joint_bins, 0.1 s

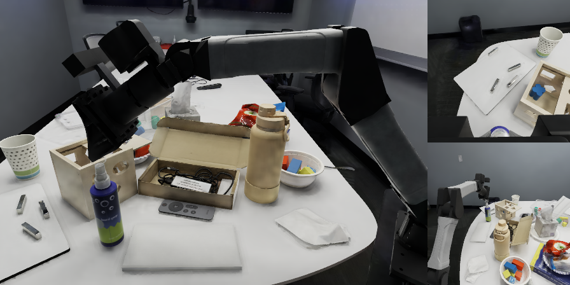R joints 31 133 127 -30 0 0, 535 317 214, 70 41 -58, 51 -86 0, 22. Camera 111 554 458, 51 -74 -44, -82 -58 3

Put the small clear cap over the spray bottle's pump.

128 130 129 128 128 128 57
